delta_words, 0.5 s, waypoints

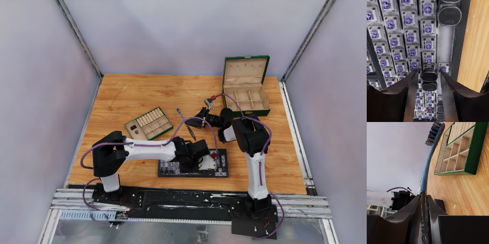R 1 856 510, -97 -4 26, 5 95 32, 8. L -4 913 295, 26 96 4, -3 6 -100, 30. Camera 954, -2 86 51, 100 3 0

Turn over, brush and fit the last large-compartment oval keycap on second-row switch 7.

R right 0 close 8 L left 16 up 38 away 13 tipnear 1 ccw 2 tipleft 1 open 1
